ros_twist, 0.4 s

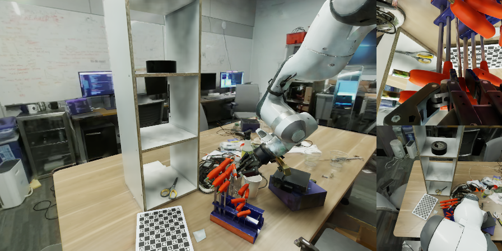R 511 -119 213, 50 50 -71, -77 63 -10, 14. Camera 82 436 628, 78 -56 -29, -58 -81 0

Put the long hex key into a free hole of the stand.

twist: {linear: {x: 0.000, y: -0.001, z: -0.008}, angular: {x: 0.01, y: 0.00, z: -0.12}}
gripper: {position: 0.000}
